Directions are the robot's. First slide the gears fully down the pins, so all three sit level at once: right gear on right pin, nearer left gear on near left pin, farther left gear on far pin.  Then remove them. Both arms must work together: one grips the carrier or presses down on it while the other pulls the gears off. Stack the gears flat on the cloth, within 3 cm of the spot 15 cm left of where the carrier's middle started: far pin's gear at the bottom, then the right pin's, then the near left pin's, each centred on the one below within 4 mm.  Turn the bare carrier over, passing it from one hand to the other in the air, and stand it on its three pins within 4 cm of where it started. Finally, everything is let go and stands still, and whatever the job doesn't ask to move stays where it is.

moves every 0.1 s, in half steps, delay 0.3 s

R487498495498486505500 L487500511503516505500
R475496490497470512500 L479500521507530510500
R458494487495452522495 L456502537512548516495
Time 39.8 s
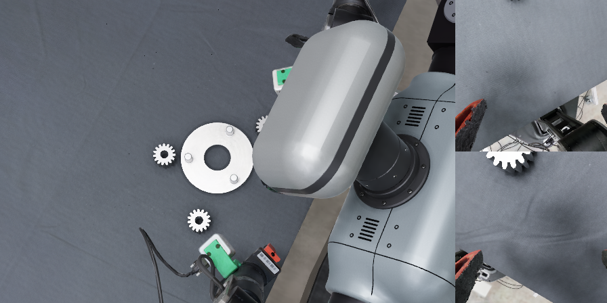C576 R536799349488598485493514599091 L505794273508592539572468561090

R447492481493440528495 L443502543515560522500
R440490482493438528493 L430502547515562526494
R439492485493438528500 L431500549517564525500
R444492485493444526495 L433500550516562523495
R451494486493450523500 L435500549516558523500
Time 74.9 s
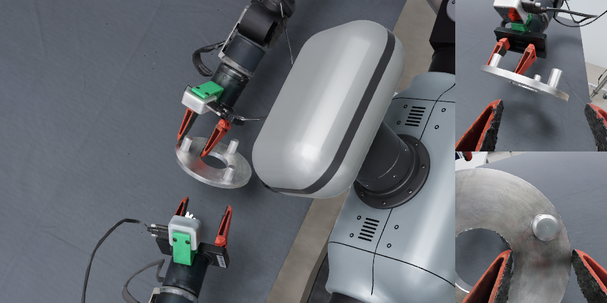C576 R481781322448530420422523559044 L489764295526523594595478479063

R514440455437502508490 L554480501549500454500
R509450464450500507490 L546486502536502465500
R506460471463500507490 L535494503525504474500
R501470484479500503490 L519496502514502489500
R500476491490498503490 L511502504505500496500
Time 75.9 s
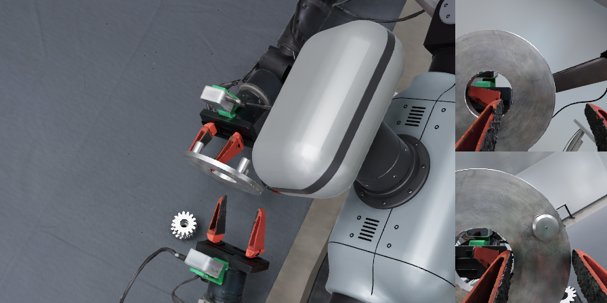C576 R485767312442474423423550540044 L502755294519461590578450462063

R499488498
R501494497
R501496497
hold
hold
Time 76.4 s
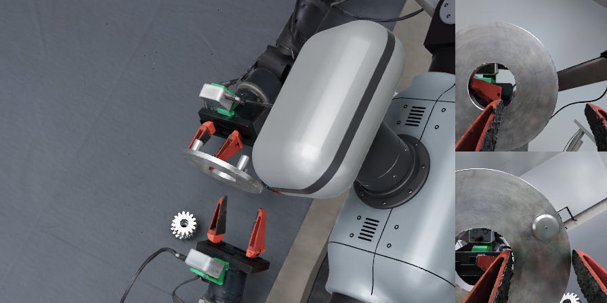C576 R485764312443472423423550539044 L502755294519461590578450462063

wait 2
L500490522
L502480546
L508474554502502499493
L513470549504502500493
L510480531504502500460
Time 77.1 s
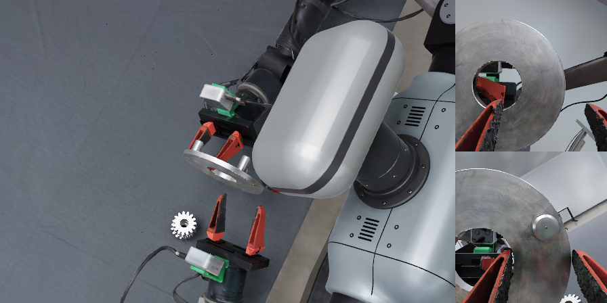C576 R485764311443471423422550539044 L502756296518462591579450464063

L506486513502504499460
L502494504500502500460
L499496503500502500460
L499498503500502500460
L501496502
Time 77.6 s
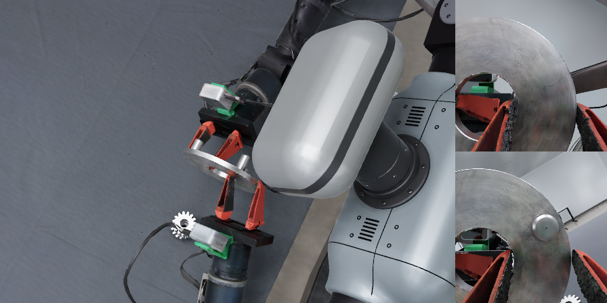C576 R485764312443471423423550539044 L503753304518461590579450463045

L501496502
hold
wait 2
R501502497500500500515
R501502497500500500515
R501502497500500500513
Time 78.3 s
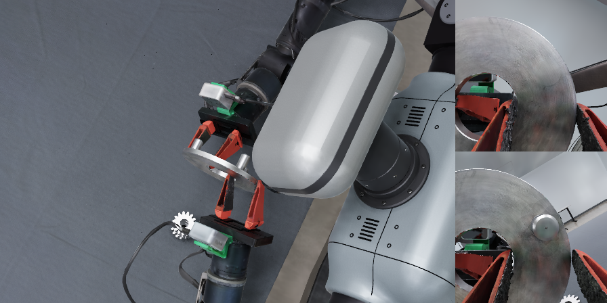C576 R485764312443471423423550539044 L503753304518461590578451463045

R500506504 L499492498
R500506504 L499492498
R498506505 L499494498
R498506505 L499496498
R509506527
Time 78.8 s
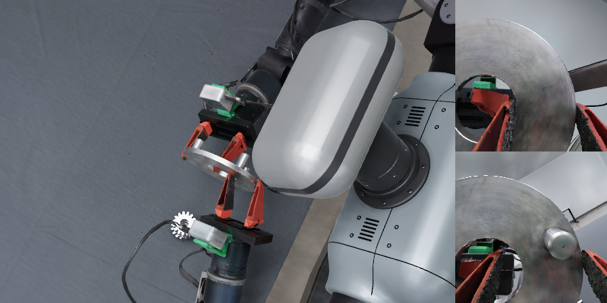C576 R485763311443470423422550538059 L503753304519462591578449463045

R521506548
R536506583 L500508509489504514490
R547508606 L499520521477510527490
R551510620505504497500 L496530533464516540490
R552510621505504497500 L493538541456520552490
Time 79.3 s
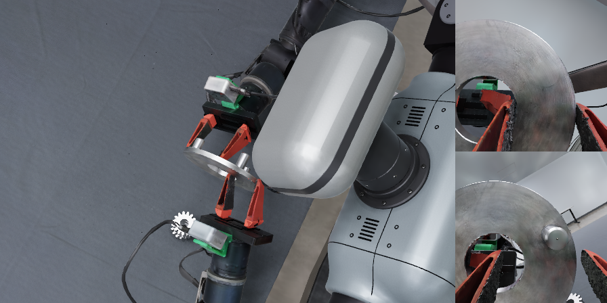C576 R488762316444469423422550537059 L503754305520463591578450463045

R548510617504504500500 L491544542453522558490
R543514608506504499500 L492542544453524558490
R533512582505504497500 L496546542452524557490
R523510562504504498500 L500548540453522554490
R512508534 L502558537450522553490
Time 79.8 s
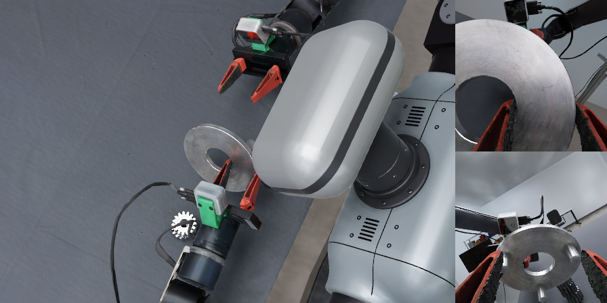C576 R501762341445468423421550536059 L503768312539512591588468466044

R503508516 L505566533450522553490
R501504506 L508572530448518548490
R500504504 L510578526444514545490
R500504504 L515570522459510531490
L520562519477506518490
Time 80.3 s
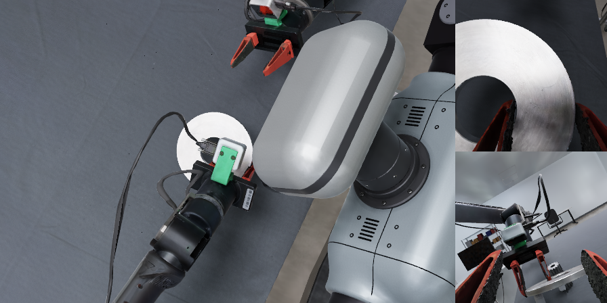C576 R505762351444469423422549538059 L500787317533570563592493460044

L517552507489502505490
L508544498494500501490
L503524496497500499514
L498512496498498501514
L497508495496498502512
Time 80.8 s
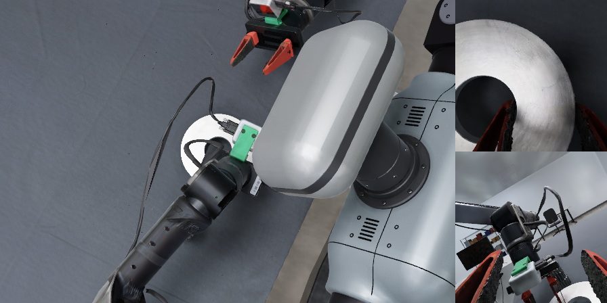C576 R505763351443470423422550538059 L502802321520589541590500456044

L497510490494498501500
L497484490
L495458489
L500442473503500501510
L505442455509500500510
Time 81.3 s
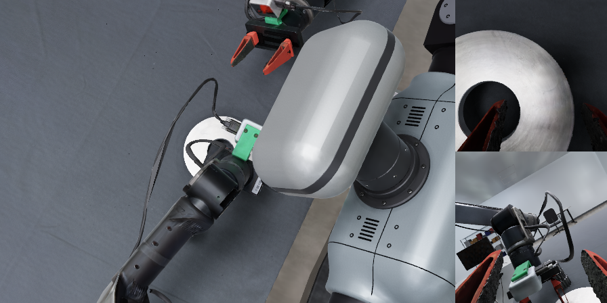C576 R505763351443470423422550538059 L503802321520588542590500456057

L513456421511498495521
L514466400513496494517
L510482406508494494516
L507494423504494494508
L499504456
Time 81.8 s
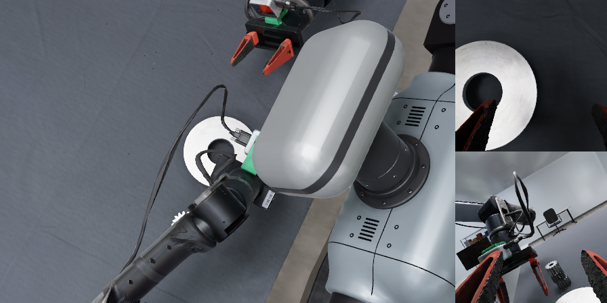C576 R505763351443470423422550538059 L507788313524584549589501454078

L496510478
L495510489
L497508493
L497508495
L497506495
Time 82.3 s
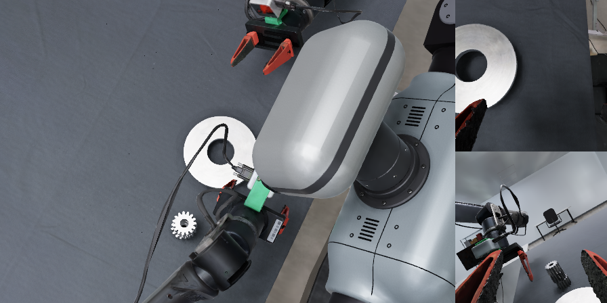C576 R505763351443470423422550538059 L509785302526580553590501456090

L498506496
L498504496
hold
hold
hold
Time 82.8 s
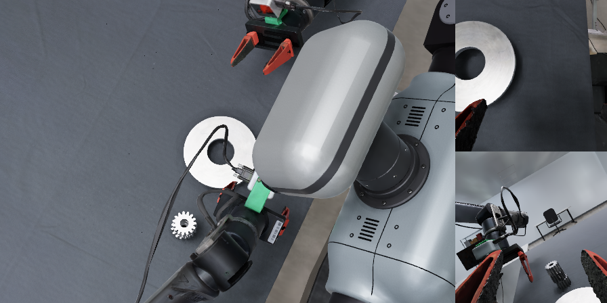C576 R505763351443470423422550538059 L509786301526581553590500456090

hold
L470498492498500501500
L441496484495500503500
L391492473492498506490
L359488466491496509490
L354492464490492512489
L369492468492492511494
L410510479494494505500
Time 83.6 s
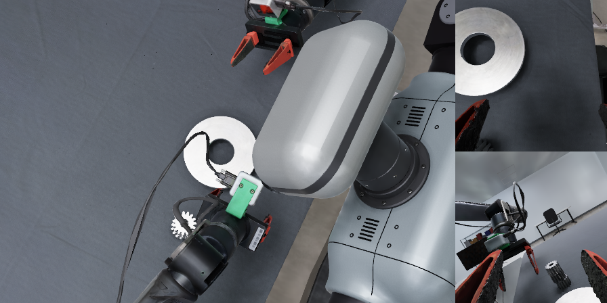C576 R505763351443470423422550538059 L499785297528583549588498453083

L438528488497494504500
L475522494
L496510497
hold
hold
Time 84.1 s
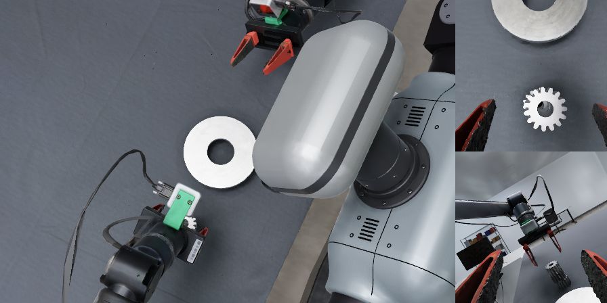C576 R505763351443470423422550538059 L476787291521587545589501455075

hold
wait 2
L498518501500484500500
L498534501500468500500
L505548497499462498500
L509554496499460498500
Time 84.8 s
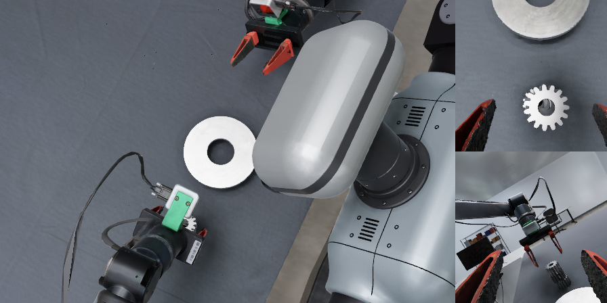C576 R505763351443470423422550538059 L476789292520587546591501458075

L512556497499464498495
L514556497499470498495
L516550501500484496493
L516546501500498496495
L507528501499500498460
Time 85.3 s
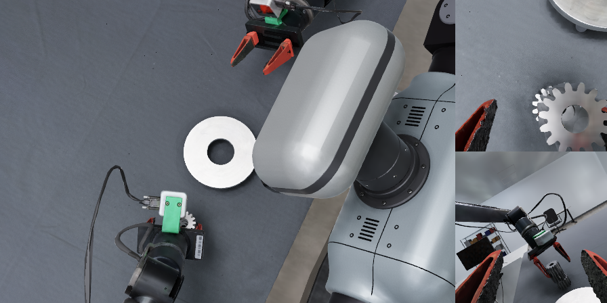C576 R505763351443470423422550538059 L473800291502587550600502492072

L504512500500500500460
L504500503500500500474
L499500503501500502485
L499500503501500502485
L499500503501500502485
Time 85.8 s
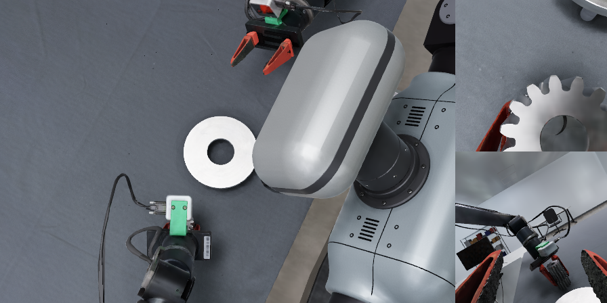C576 R505763351443470423422550538059 L475807291502587550600499496042

hold
hold
hold
hold
L501500502500500500529
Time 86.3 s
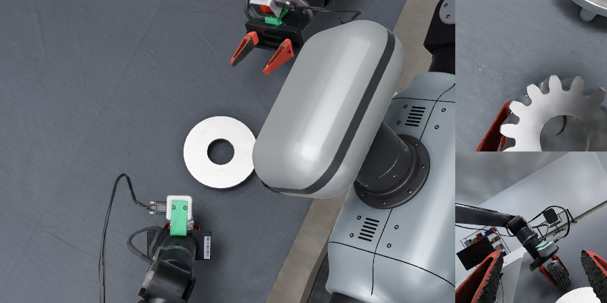C576 R505763351443470423422550538059 L475807291502586550600500496042

L500500500500500500529
L502500499499500498521
hold
hold
hold
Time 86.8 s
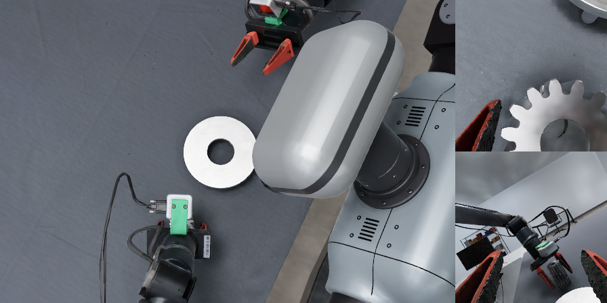C576 R505763351443470423422550538059 L475807292501586551600501496068

hold
L500476496
L500454491
L497428488501500502508
L490414485502500504508
L488406475502500504509
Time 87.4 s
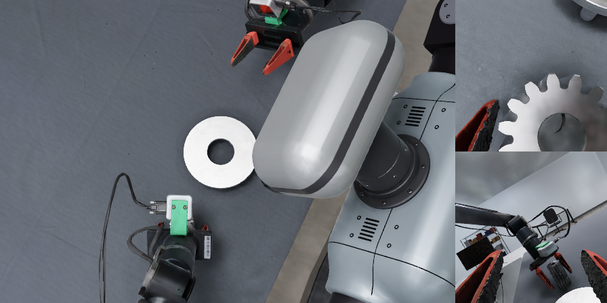C576 R505763351443470423422550538059 L476805291502587550600499497070

L485406465502500504506
L483426466501500506506
L482444473
L490470485
L492486493
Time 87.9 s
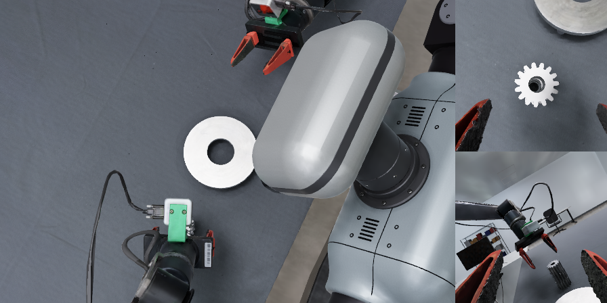C576 R505763351443470423422550538059 L476787286503587550600499496083

L496494497
L499496498
hold
hold
hold
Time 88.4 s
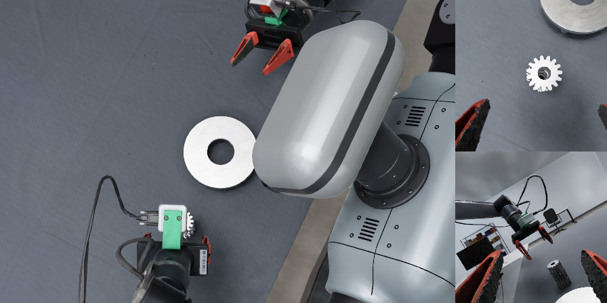C576 R505763351443470423422550538059 L475782283501587550600501496085

hold
hold
hold
hold
hold
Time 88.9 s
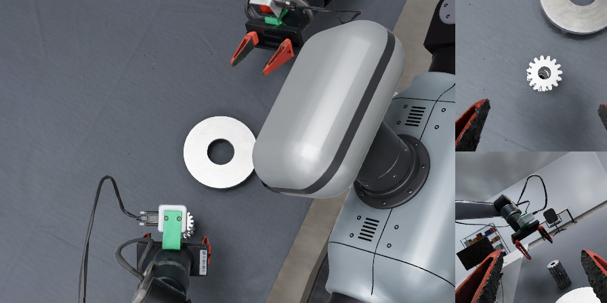C576 R505763351443470423422550538059 L475781283501587550600501496085

hold
hold
hold
hold
hold
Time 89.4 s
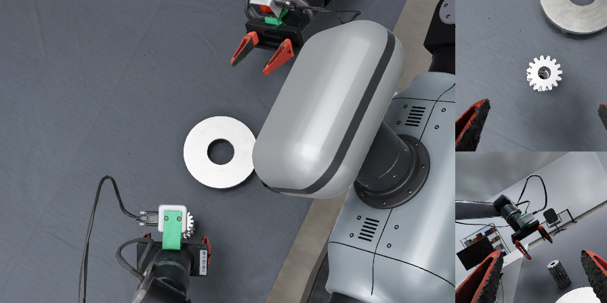C576 R505763351443470423422550538059 L475781283501587550600501496085

done
